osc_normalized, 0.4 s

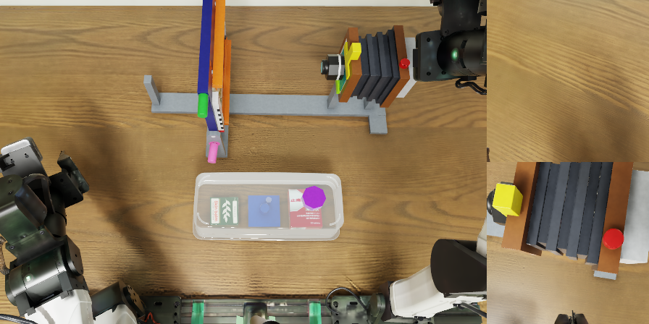R 382 -249 351, 52 10 -85, 13 -99 -4, 0. L 244 370 226, 79 37 -50, 42 -91 -1, 70. Camera 22 31 890, 33 -1 -94, 0 -100 1

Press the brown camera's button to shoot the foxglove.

[0.079, -0.011, -0.065, -0.012, 0.003, -0.027, 1.00, 0.000, 0.000, 0.000, 0.000, 0.000, 0.000, -0.48]
